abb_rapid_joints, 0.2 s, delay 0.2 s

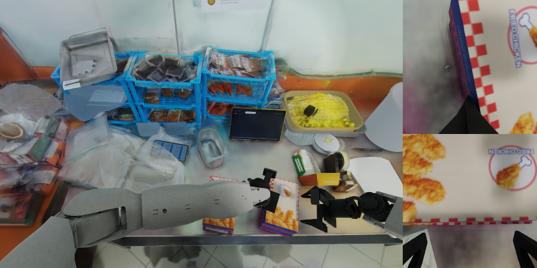R joints -6 -77 53 105 -28 -6 28, 359 -316 99, 19 57 -80, 95 -31 1, 90. L joints 41 20 -87 -95 105 30 -52, 390 -178 92, 16 -37 -91, -47 -84 26, 0. Torso joints -103. Base. Head 0 55. Camera 161 60 849, 58 0 -82, 0 -100 0
T_ROB_R: MoveAbsJ [-6.1,-77.2,53.5,105.3,-28.3,-5.6,28.3], vmax, fine, tool0;
T_ROB_R: g_MoveTo 89.7;
T_ROB_L: MoveAbsJ [41.0,19.9,-87.3,-95.4,105.2,29.7,-51.8], vmax, fine, tool0;
T_ROB_L: g_MoveTo 0.0;
Set_torso [-103.1];
Set_base [0.0,0.0,0.0];
Set_head [0.0,54.7];

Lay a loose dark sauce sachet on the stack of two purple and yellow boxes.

T_ROB_R: MoveAbsJ [-5.2,-83.7,52.7,108.9,-32.2,-3.2,28.3], vmax, fine, tool0;
T_ROB_R: g_MoveTo 90.0;
T_ROB_L: MoveAbsJ [45.2,21.2,-86.0,-98.3,110.8,31.1,-54.7], vmax, fine, tool0;
T_ROB_L: g_MoveTo 28.2;
